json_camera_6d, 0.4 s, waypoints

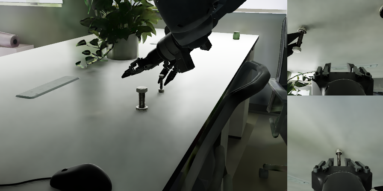R 68 -49 1192, -55 82 -19, 60 23 -76, 31. L -52 -71 1152, -66 37 66, -62 24 -75, 47. Camera 355, 0 -95 -31
{"right": {"position": [0.068, -0.049, 1.192], "rotation": [0.578, 0.532, 0.618, 0.605, 0.229, -0.763], "gripper": 0.031}, "left": {"position": [-0.052, -0.071, 1.152], "rotation": [0.435, 0.897, -0.075, -0.617, 0.237, -0.751], "gripper": 0.047}}

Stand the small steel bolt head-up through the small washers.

{"right": {"position": [0.102, -0.105, 1.203], "rotation": [0.578, 0.533, 0.618, 0.605, 0.228, -0.763], "gripper": 0.032}, "left": {"position": [-0.052, -0.071, 1.152], "rotation": [0.434, 0.898, -0.074, -0.618, 0.237, -0.750], "gripper": 0.048}}
